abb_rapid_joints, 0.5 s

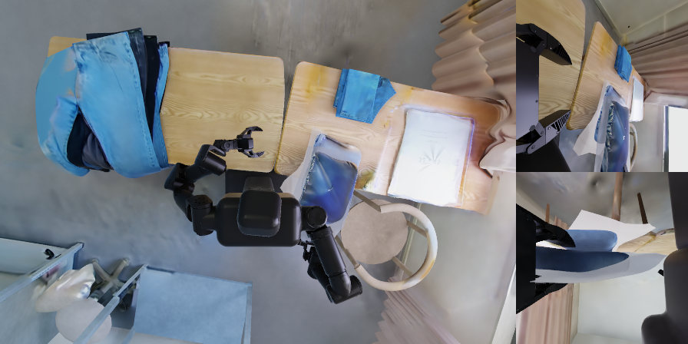R joints 107 -20 5 -121 61 15 -78, -60 -323 107, 97 -21 -14, 14 -3 99, 49. L joints -17 33 -31 -147 6 70 -57, 302 -30 135, 6 -80 -59, -100 -7 0, 94. Camera 350 -2 1600, -13 0 -99, 0 -100 0
T_ROB_R: MoveAbsJ [107.2,-20.2,4.5,-120.7,61.2,14.9,-78.0], vmax, fine, tool0;
T_ROB_R: g_MoveTo 49.3;
T_ROB_L: MoveAbsJ [-16.7,33.3,-30.6,-147.3,5.9,69.8,-57.1], vmax, fine, tool0;
T_ROB_L: g_MoveTo 94.4;

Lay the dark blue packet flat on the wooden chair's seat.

T_ROB_R: MoveAbsJ [109.9,-20.3,4.2,-117.9,60.6,13.0,-83.1], vmax, fine, tool0;
T_ROB_R: g_MoveTo 8.5;
